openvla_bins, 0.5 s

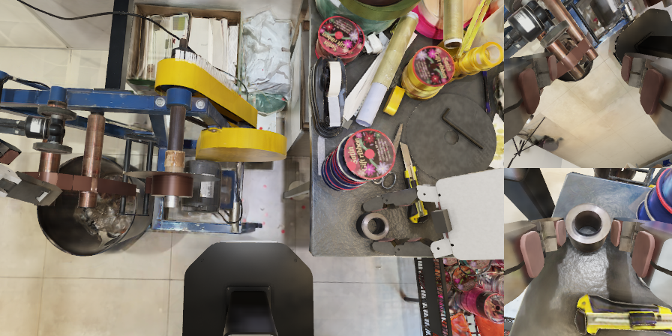R 281 131 804, -65 21 73, -17 -98 13, 76. L -421 13 674, 1 22 98, 74 66 -15, 102. Camera 838, 2 -13 -99

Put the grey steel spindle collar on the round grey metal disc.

127 129 131 129 129 128 145 128 128 128 128 128 128 255
